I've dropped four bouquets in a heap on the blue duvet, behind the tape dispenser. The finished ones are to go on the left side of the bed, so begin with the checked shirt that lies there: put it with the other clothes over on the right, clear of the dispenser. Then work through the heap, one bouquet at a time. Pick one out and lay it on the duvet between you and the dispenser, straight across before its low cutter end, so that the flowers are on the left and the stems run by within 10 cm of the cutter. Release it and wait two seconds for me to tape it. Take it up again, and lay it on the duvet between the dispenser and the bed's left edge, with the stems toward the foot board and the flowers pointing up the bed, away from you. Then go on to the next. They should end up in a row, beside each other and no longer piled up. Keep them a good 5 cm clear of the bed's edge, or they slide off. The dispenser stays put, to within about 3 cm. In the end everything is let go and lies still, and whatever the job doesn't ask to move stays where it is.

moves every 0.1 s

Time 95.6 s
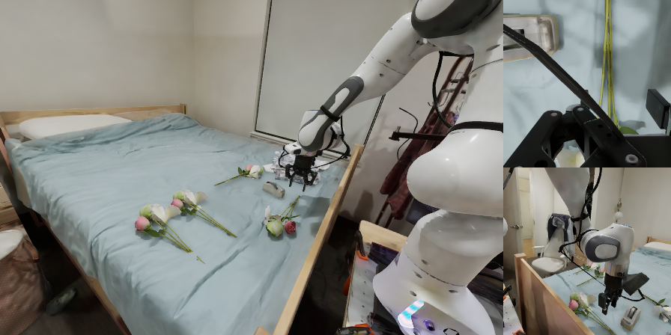C524 R561606441500600499587500450060e598458370

R500553499
R500566501501498500500
R499562503
R498553504
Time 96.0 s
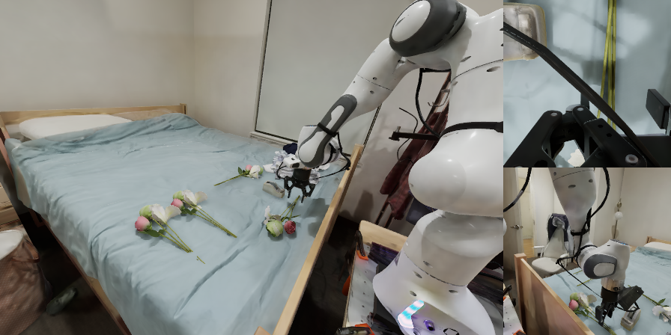C524 R561621439500600498588499453060e597465379

R497539506
R498528507
R498516507503501500500
R499508506503501499500
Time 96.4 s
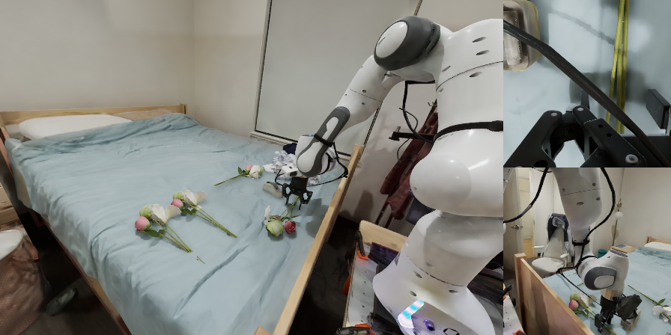C524 R561629439499600497588499453060e595471385

R500504505503501499460
R500502505503501499460
R500502504503501500460
R501502503503501500460
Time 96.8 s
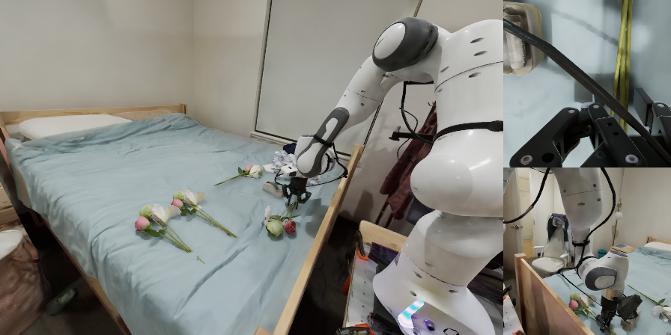C524 R560630440500600498588499453037e595472385

R501502502502501500463
R501502500501501500473
R500501499500500500482
R500501499500500500482
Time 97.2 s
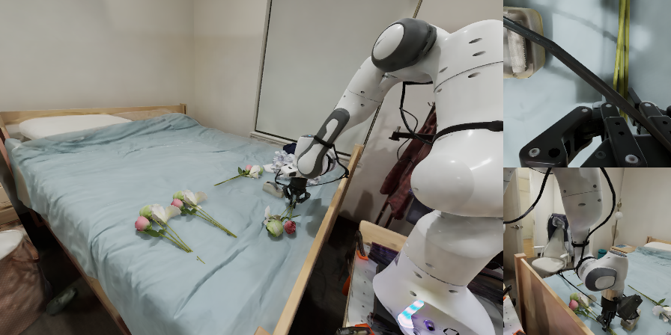C524 R560630441500600500588500452018e594472385

R501501499500500500483
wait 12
R500484498
R500466498
R486448495500511500490
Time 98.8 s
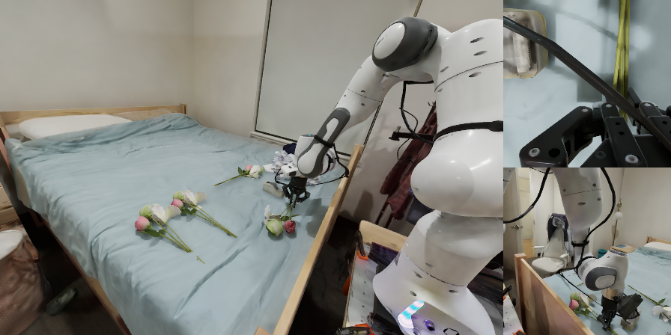C524 R560628442499600501587501451017e594470384

R473433491499521499490
R456442484499533499490
R444457478499541498490
R436474474498546499490
